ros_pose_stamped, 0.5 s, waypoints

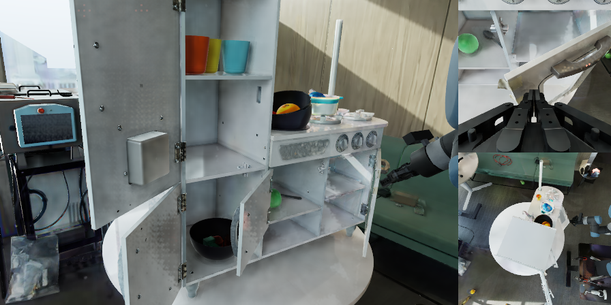R 333 -489 318, 68 -25 -69, -34 -94 0, 1. Camera 175 471 638, 59 -76 -28, -78 -62 3
pose: {position: {x: 0.3333, y: -0.4895, z: 0.3181}, orientation: {x: 0.904, y: -0.161, z: 0.389, w: 0.067}}
gripper: {position: 0.0014}

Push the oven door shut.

pose: {position: {x: 0.3750, y: -0.4809, z: 0.3165}, orientation: {x: 0.892, y: -0.176, z: 0.408, w: 0.083}}
gripper: {position: 0.0000}
